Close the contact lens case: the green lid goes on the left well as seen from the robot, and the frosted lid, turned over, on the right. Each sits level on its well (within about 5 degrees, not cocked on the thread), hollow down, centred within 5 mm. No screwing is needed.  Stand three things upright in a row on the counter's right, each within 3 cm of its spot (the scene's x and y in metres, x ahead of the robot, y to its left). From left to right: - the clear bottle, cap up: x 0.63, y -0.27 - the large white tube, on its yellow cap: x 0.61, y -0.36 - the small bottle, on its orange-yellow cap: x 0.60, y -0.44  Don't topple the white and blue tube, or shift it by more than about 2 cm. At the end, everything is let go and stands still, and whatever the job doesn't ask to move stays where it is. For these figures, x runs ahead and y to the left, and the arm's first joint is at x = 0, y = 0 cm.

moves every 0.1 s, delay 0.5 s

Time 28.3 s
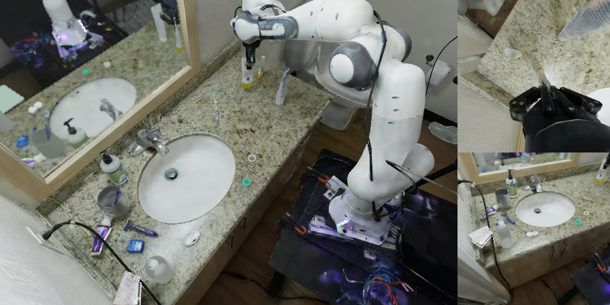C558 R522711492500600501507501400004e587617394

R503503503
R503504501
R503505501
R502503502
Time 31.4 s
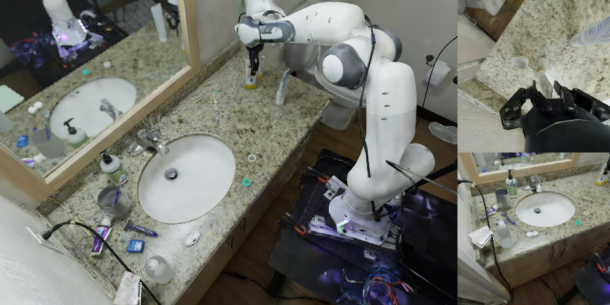C558 R526721499500600500509500400051e586623400

R502501497
R501489498
R501477498
R500457500
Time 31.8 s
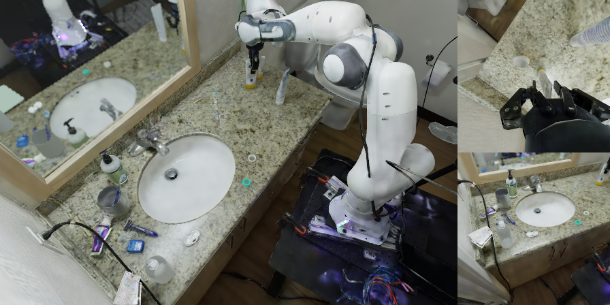C558 R526720499500600501509501400051e587622400

R499441501
R498432492
R498430482
R498449474498507498500
R499468470496514495500
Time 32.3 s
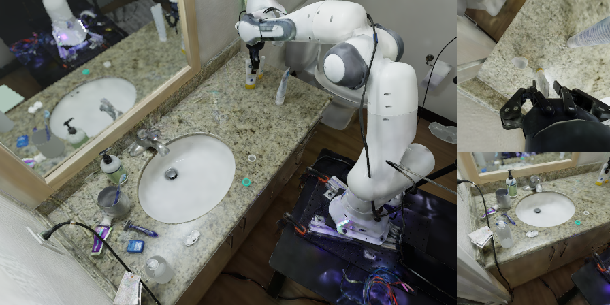C558 R527717498501600500509499400051e587621399

R499487470495520492500
R499500472495524490500
R501505475495525489500
R503505477496526488500
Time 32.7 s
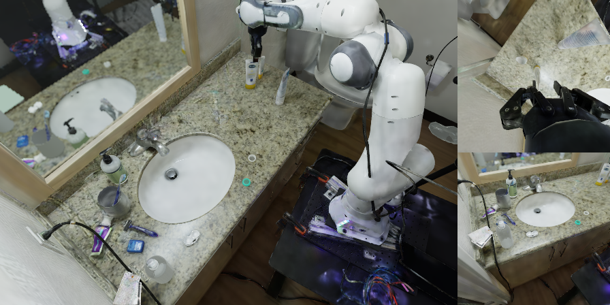C558 R527698495501600499508499400051e589616394

R503505478496526488500
R503504479496526487500
R502505479496526487500
R501505480496526488500
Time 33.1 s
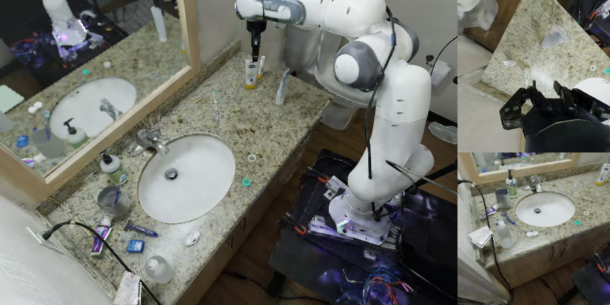C558 R526692484506600492491493401051e588613390

R499506481496526488500
R498507481496526488500
R497508481496526488500
R496509481496527489500
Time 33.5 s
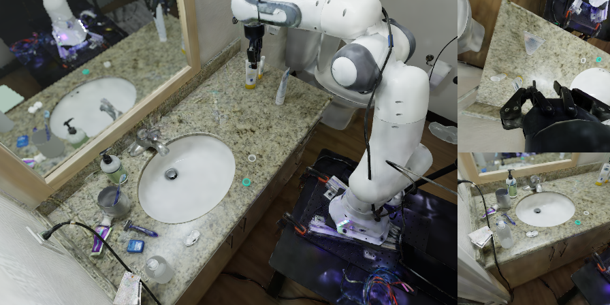C558 R527693475514598483467489406051e586613389

R496509481495527489500
R497508480495527488500
R498508480495527488500
R497508479496526488500
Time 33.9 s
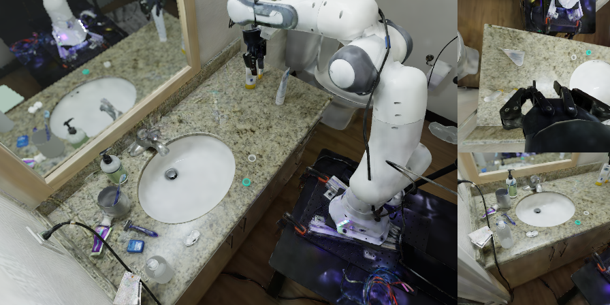C558 R529694466520594473445489418051e585613388

R497509479496526488500
R498509477495526488500
R498510475493526491500
R499510473491526494500
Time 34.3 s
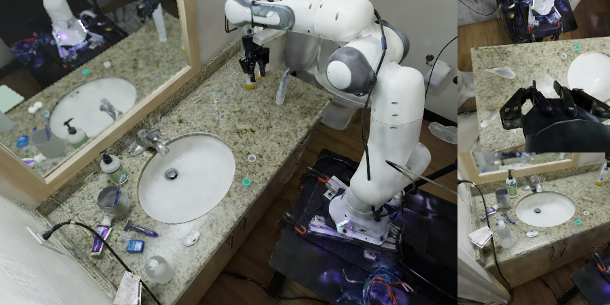C558 R529696457522590462425491435051e583614389

R500510472490527497500
R502508471490527499500
R504506470490527500500
R503505470491527500500
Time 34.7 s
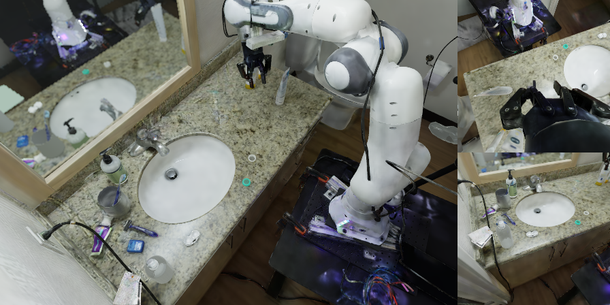C558 R528697449520585452411495455051e583614389

R502506470491527500500
R501507470491527500500
R501508469491528500500
R501509470491528500500
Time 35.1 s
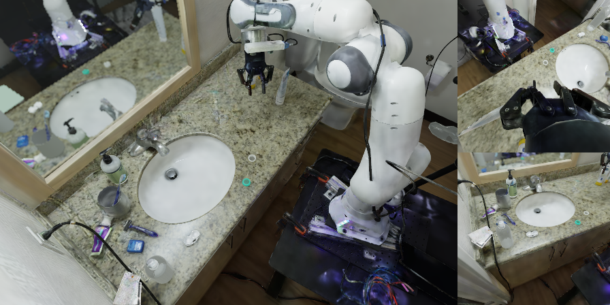C558 R527700440509578438403493478051e585613388

R502509469491528499500
R502508469491528499500
R502509470491527499500
R502510470491527499500
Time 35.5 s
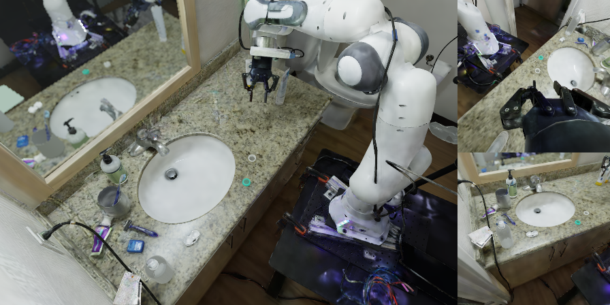C558 R527701431491569428401489503051e590609385

R502512471491527499500
R502514472491528498500
R503517474490528498500
R503519476490527498500
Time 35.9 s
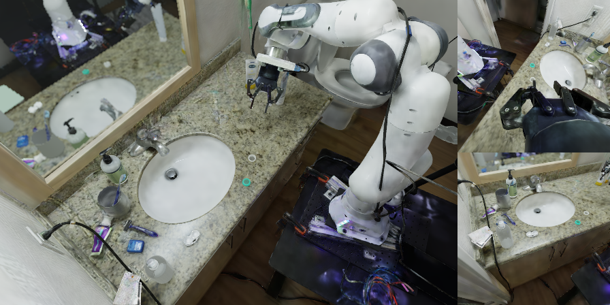C558 R527703422471560425405489528051e595604380

R503523478490526498500
R503527480490525498500
R503534482493518497500
R504541484497511497500
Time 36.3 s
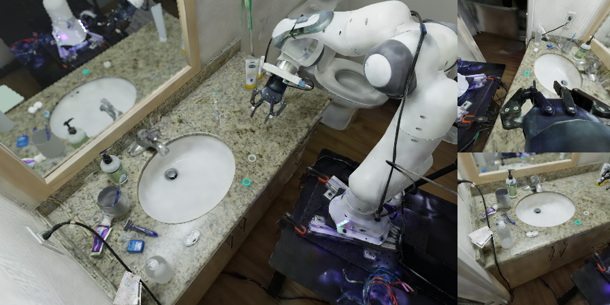C558 R526706413451550428415491552051e600601374

R503544487500505497500
R500538492501503497500
R498537497501501497500
R497535500
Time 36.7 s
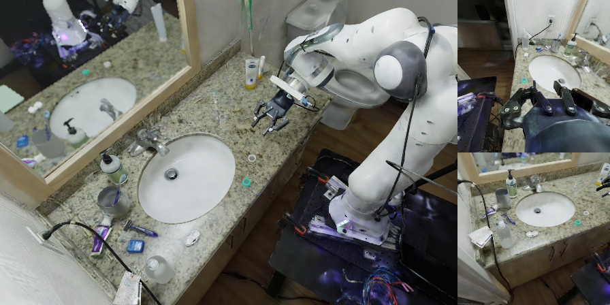C558 R526712405434541437430497571051e603599370

R497533503
R497531504
R496527505
R495524506
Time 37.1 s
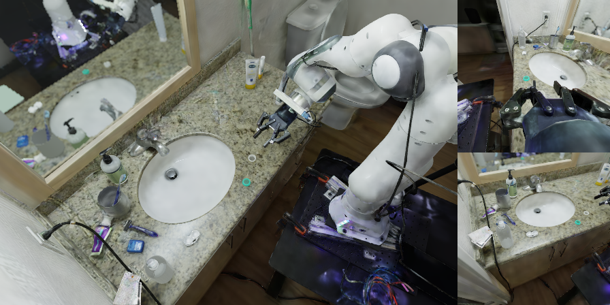C558 R528723399430540441435500576051e602600372

R495521506
R495520507
R495519507
R495520507
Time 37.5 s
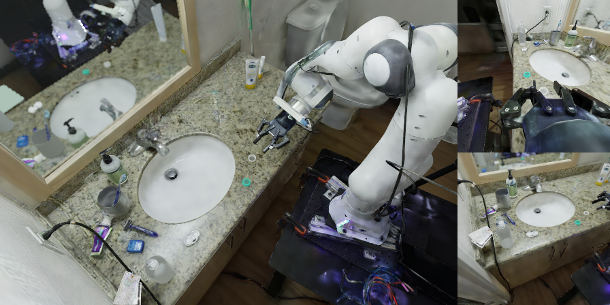C558 R528729398430540441436500576051e599601375

R495517507
R495515507
R495512507
R495510507
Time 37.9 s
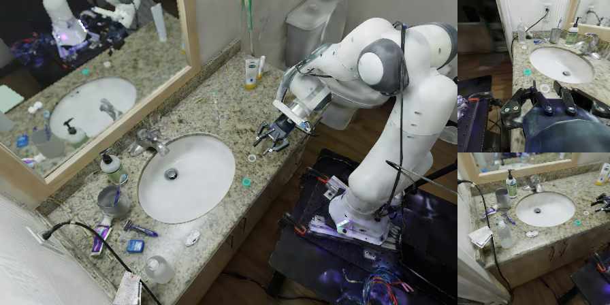C558 R529732398430540441436500577051e598603378

R495510507
R495510507
R495508505
R497506503
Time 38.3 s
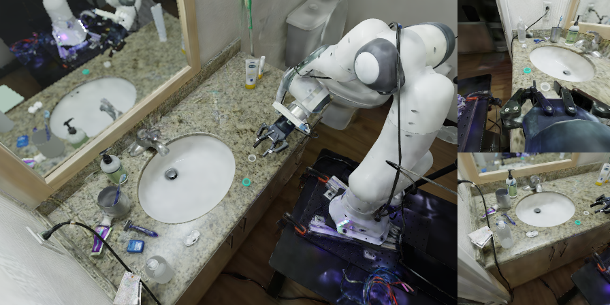C558 R529734398430540441436500577051e597604380

R498504502
hold
hold
R501498500
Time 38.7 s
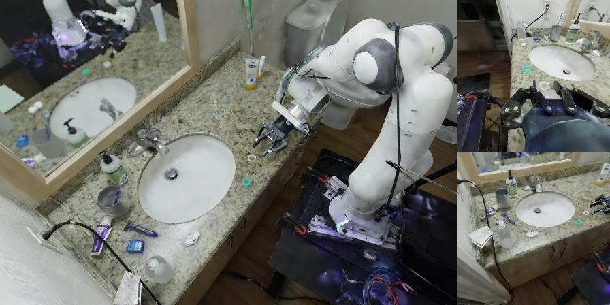C558 R528736399431541441435500576051e596604380

R501498500
R501498500
R497502497
R494505494
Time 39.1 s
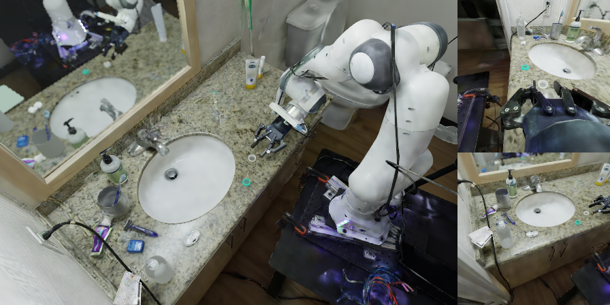C558 R527737399431542441435500576051e595606382

R492507493
R492509491
R493510491
R494509493
R494509494
R495508495
R496507495
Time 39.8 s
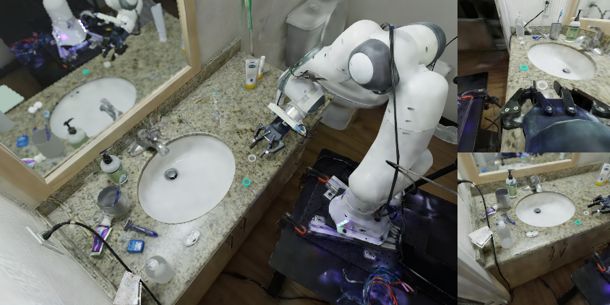C558 R525738399431542441435500576051e594606382

R496507496
R497506497
R498505498
R499504499
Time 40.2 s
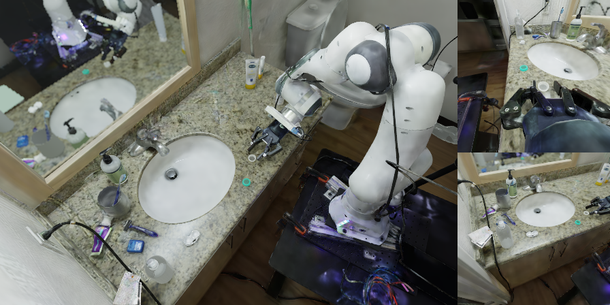C558 R523740397431542441436502576051e593607383

R499503499
R499502499
hold
hold
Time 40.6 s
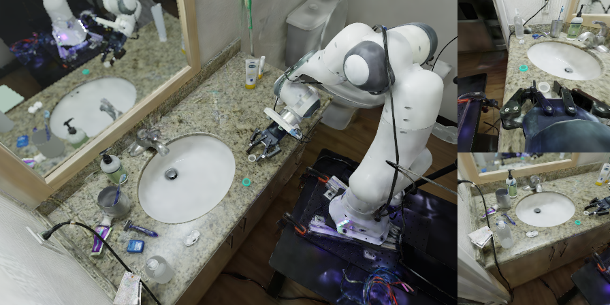C558 R522741396431542441436503577051e592607383

hold
hold
hold
R500500500500500500460
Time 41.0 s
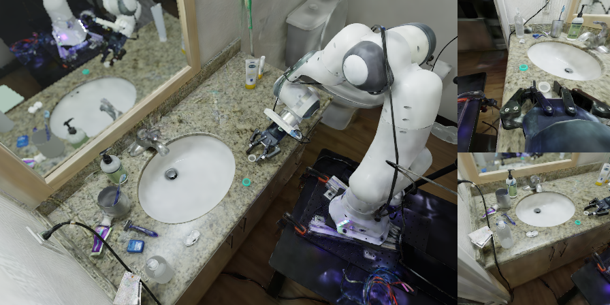C558 R522742396431542441435501576051e592608384

R500500500500500500460
R500500500500500500460
R500500500500500500461
R500500500500500500469
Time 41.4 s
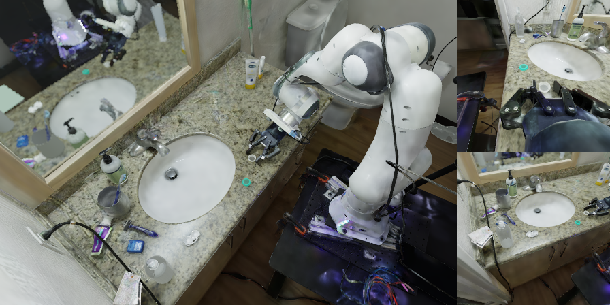C558 R522742396431542441435501576051e591608384

R500500500500500500469
R500500500500500500469
hold
hold
